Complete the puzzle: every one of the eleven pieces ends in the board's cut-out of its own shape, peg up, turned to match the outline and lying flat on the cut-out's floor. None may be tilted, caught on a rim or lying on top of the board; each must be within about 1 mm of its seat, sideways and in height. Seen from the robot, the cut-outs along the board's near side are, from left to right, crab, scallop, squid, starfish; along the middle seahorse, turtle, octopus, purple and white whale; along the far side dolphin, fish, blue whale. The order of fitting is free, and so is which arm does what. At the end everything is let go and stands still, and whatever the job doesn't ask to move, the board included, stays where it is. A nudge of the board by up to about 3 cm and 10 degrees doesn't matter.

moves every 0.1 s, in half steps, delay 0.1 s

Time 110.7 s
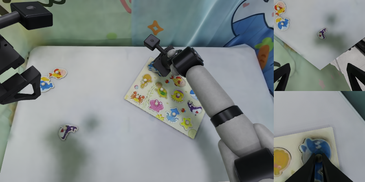C567 R526650343474590535564489576011e557578245 L447579288503600498575497434089e414506224

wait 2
R500504496
R502504494
R500504496
R498504498
R498502500
hold
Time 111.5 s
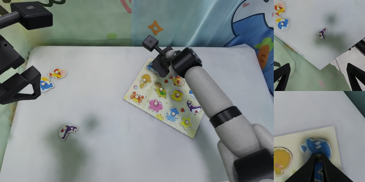C567 R525650342473590535564489576011e557579245 L447579288503600498575497434089e414506224

hold
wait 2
R502500500500502500514
R502500500500502502512
R502500500500500502510
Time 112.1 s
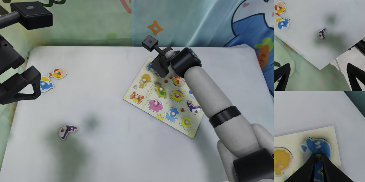C567 R524651342474590535564489576020e557579245 L447579288503600498575497434089e414506224

hold
R504498502
R502496502
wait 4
R504478492498492498507
R509458482496486498507
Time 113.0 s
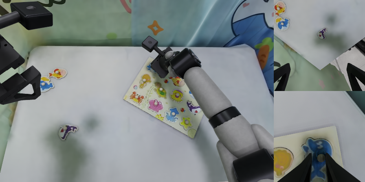C567 R524650341472590534563490577024e559577244 L447579288503600498575497434089e414506224

R524450465494476494505
R536452454492470492500
R547464442490466490500
R549470440490468490500
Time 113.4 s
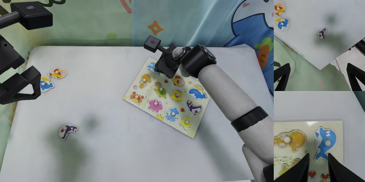C567 R528641333469592524545492589028e568570241 L447579288503600498575497434089e414506224

R532482463494482494500
R530486465494482494500
R526486457494476494500
R526488461494478492500
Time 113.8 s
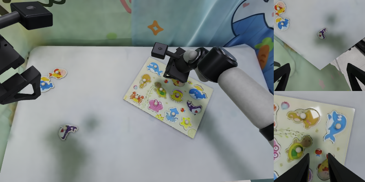C567 R532637324469594514529495596028e575563237 L447579288503600498575497434089e414506224

R531488473496484492500
R519492471496482494500
R517494471496484496500
R519496477496488496500
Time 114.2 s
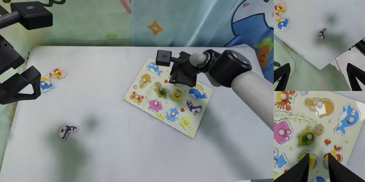C567 R537635318471595509518496598028e579559234 L447579288503600498575497434089e414506224

R515496485496492496500
R509498488496492496500
R509500488496490496500
R511502488496490496500
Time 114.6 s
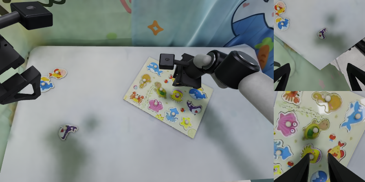C567 R538634316472596505512498599028e580557233 L447579288503600498575497434089e414506224

R513502489498492496500
R512500491498492496500
R515502489496492496500
R508500492498494498500
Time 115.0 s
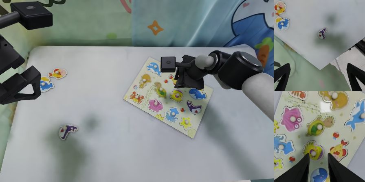C567 R539634314473596502505499600028e581556233 L447579288503600498575497434089e414506224

R506502496
R506504496
R502504498
R504504498
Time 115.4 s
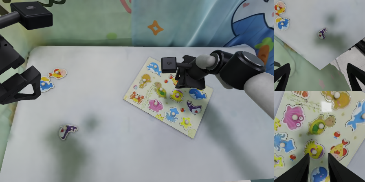C567 R540634314474597502504500600028e581555232 L447579288503600498575497434089e414506224

R504504498
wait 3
L500500502e500500500
L500504510502502500500e500502504
L497508520506502500500e500506506
L499516532508504498500e499512512
L496520544510506500500e501516516
L493522554510508500500e501520520
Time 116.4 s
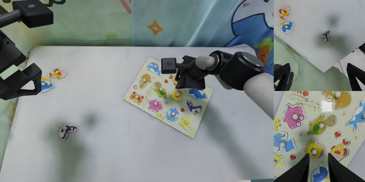C567 R540634314474597502504500600028e581555232 L445581294501600504574502432089e414508226

L499522558512510499500e503522522
L497526562514512499500e501524524
L497530566514514501500e503528526
L495532570514516501500e503532528
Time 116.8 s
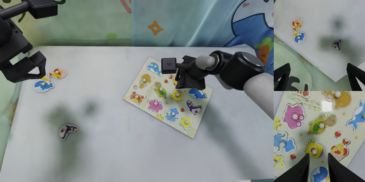C567 R540634314474597502504500600028e581555232 L443586306501599514568509427089e414512230

L497536568512518503500e505534528
L495538566512520503500e505538528
L499540566510524504500e505540528
L497544562508526506500e505544528
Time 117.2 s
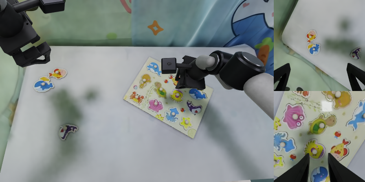C567 R540634314474597502504500600028e581555232 L441592320500597523556519419089e415519235

L497548556508526508500e505546528
L498552548506528510500e505546526
L496556544501528512500e507548524
L496558538499530514500e509550524
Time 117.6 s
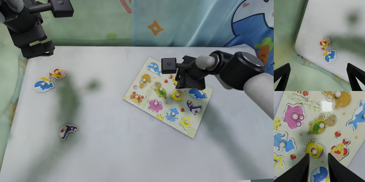C567 R540634314474597502504500600028e581555232 L439601331497596528537527411089e415527240

L495562530497530516500e507550522
L493564522493530518500e509550518
L489566516491528520500e509550518
L490566508489528520500e509548514
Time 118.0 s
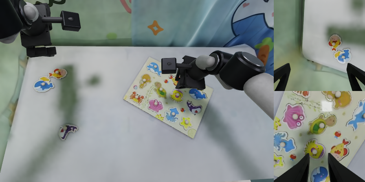C567 R540634314474597502504500600028e581555232 L436612337489596527514528405089e417537243

L488568501487526521500e509548512
L484566497487524521500e510546510
L484564493487524521500e510544508
L482560489485522521500e510542506
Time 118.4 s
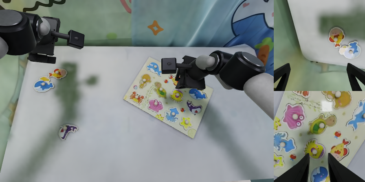C567 R540634314474597502504500600028e581555232 L432625337477595522490520402089e418546245

L481556487485518521500e510540506
L483552485485516521500e510538504
L485548485485516519500e510534504
L487542485487514517500e508528502
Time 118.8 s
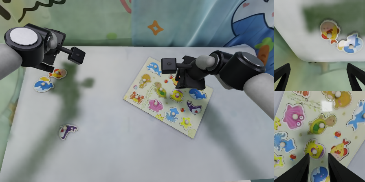C567 R540634314474597502504500600028e581555232 L428634335466593517477509403089e420552246

L485532487489510516500e506524502
L489526487491508512500e506520502
L492520492494504508500e506514502
L496514494494502506500e506510502
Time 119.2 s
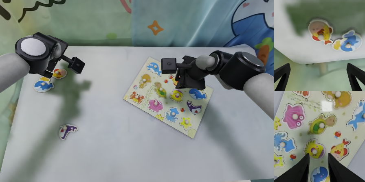C567 R540634314474597502504500600028e581555232 L425638333459590514471502404089e420556246

L500508496e504506502
L504502498
hold
hold
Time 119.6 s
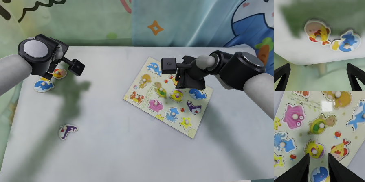C567 R540634314474597502504500600028e581555232 L425639333458590513471500404089e421557247

hold
L504512500500502498460
L504524502500502498460
L504536500500500500460
L506540500502500500473
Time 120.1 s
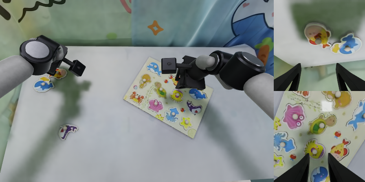C567 R540634314474597502504500600028e581555232 L425643333458590512471499404039e422559247

L510536502502502498489
L506530502
L502522502
L502520502
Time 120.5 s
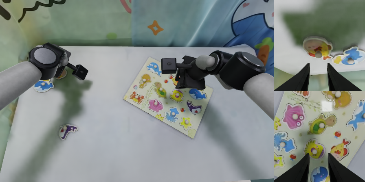C567 R540634314474597502504500600028e581555232 L426649332458590513470500404027e425562248

L502516502
L502516502
L502512502
L502512502
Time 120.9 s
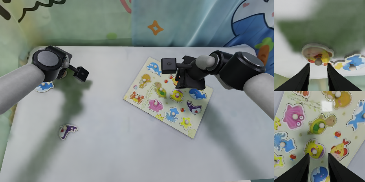C567 R540634314474597502504500600028e581555232 L426652332458590513470500404027e426564248

L502512502
L500510502
L500508502
L500504502
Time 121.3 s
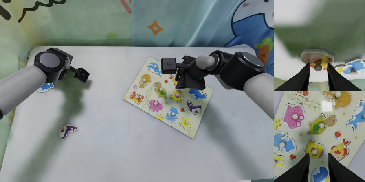C567 R540634314474597502504500600028e581555232 L426653332458590513470500404027e427565248

hold
hold
hold
L500502502500500500473
L500502500500500500473
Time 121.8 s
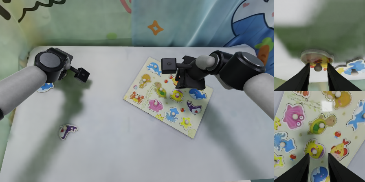C567 R540634314474597502504500600028e581555232 L426653333458590513470500405014e428565248

L502502500500500500486
L502502500500500500490
L500500500500500500490
L502502500500500500490
L512480493500504500490
L521458485500506500490
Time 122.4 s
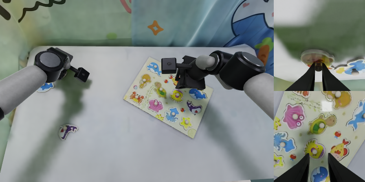C567 R540634314474597502504500600028e581555232 L429653331460590514468500405011e425563247

L537450474500508500490
L533450474502508502490
L535460472500510502490
L542474468498510502490
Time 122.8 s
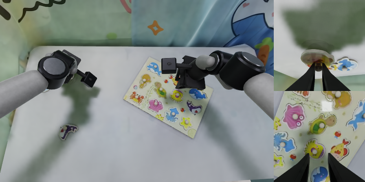C567 R540634314474597502504500600028e581555232 L438647326461591517461500408011e421560246

L544480466500510502490
L548484464500510502490
L550488464500510502490
L552490466500510502490
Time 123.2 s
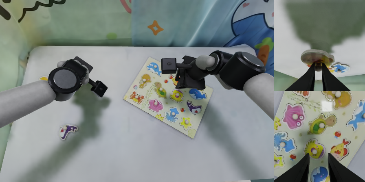C567 R540634314474597502504500600028e581555232 L449645319463591519453500412011e420558245

L556492467502510502490
L556500467502510502490
L562506467500512500490
L556508469500512500490
